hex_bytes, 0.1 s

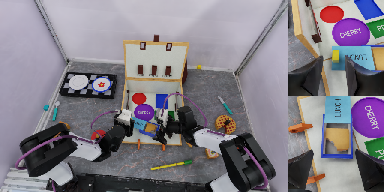R 76 827 348, -82 50 27, 31 1 95, 86. L -66 811 390, 32 28 90, 94 2 -34, 42. Camera 884, 1 83 55, 100 -2 0

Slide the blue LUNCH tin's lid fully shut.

7E980381E8038027F50107E77FE8168047FC7F084E
